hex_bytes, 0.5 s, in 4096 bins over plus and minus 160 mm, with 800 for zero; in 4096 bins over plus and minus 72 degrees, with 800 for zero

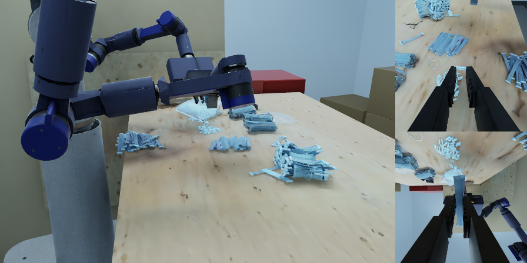R 24 211 931, -16 41 90, -99 -2 -17, 8. L 4 258 1037, 23 69 -69, -95 -1 -32, 12. Camera 365, 0 33 94, 100 0 0

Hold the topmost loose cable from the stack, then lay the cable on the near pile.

64985F7F07985E47E1F639928837E37F29B682CE81
